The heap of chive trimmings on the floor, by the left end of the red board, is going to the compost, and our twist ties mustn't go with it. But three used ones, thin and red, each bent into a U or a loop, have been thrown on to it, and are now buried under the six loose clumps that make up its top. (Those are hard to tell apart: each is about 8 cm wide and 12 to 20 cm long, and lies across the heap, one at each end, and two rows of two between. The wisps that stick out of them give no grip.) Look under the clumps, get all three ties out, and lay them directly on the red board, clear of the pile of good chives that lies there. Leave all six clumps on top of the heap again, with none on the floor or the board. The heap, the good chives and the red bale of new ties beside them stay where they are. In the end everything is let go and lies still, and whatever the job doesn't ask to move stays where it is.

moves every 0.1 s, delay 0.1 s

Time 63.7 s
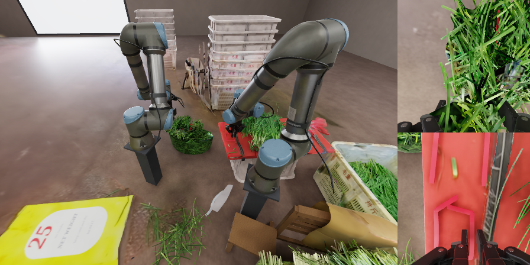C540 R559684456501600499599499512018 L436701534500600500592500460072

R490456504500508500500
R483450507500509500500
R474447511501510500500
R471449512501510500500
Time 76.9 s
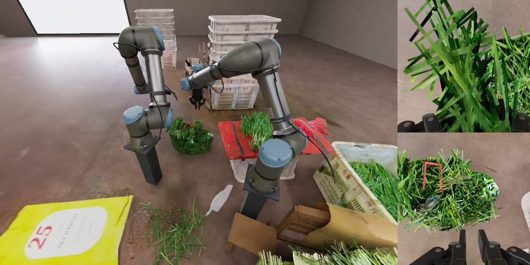C540 R495670521500600500596500472020 L421701559501600499592499460068

R452563548500507500500
R458563541500507500500
R466560534500506500500
R473554526500505500500
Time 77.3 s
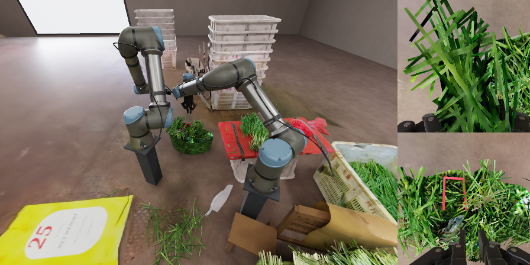C540 R478692539500600500593500464020 L421701559501600499592499460068

R479545518500504500500
R485535512
R492522507
R497511503
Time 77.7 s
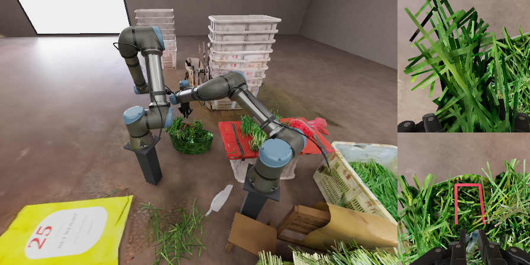C540 R471707546500600500592500460020 L421701559501600499592499460068

R499503500
R500502500
hold
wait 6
R501500500500502500500
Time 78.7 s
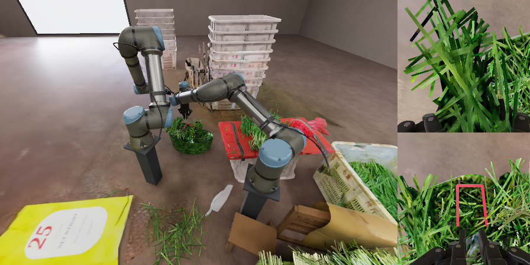C540 R470709546500600500592500460020 L421701559501600499592499460068

R501502501500504500500
R501504503500508500500
R501507505500512500500
R501509507500516500500
